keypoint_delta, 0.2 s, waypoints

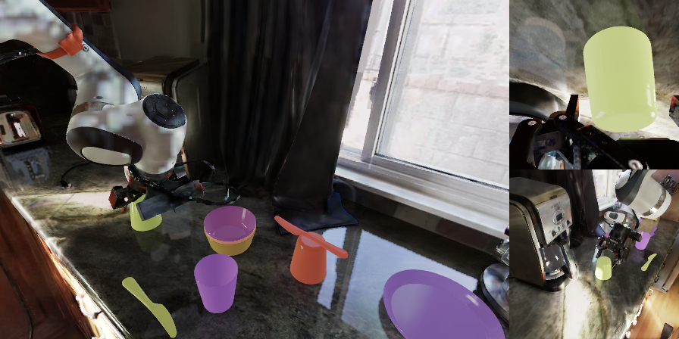R -279 413 594, -40 81 43, -74 -1 -67, 88. Camera 479, 0 47 88, 100 -1 0

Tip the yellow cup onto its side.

R496507505506501499505505500
